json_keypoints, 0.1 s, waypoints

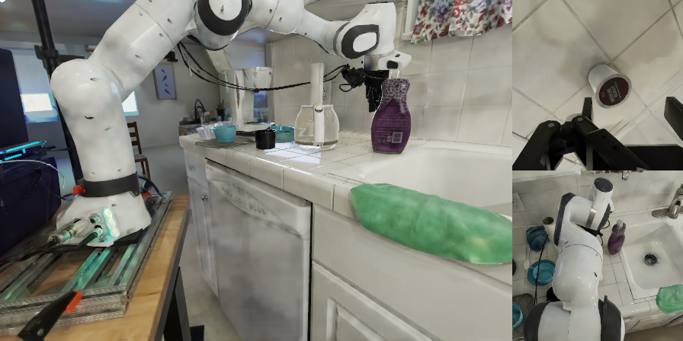R 818 218 295, 25 30 -92, 17 92 34, 67. Camera 271 -621 375, 12 95 -28, 99 -14 -4
{"arm": {"points": [788.2, 181.9, 406.0, 810.8, 177.8, 280.5, 825.3, 257.8, 310.3]}}

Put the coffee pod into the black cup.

{"arm": {"points": [789.7, 175.2, 401.7, 813.5, 170.6, 276.5, 829.2, 250.0, 306.2]}}
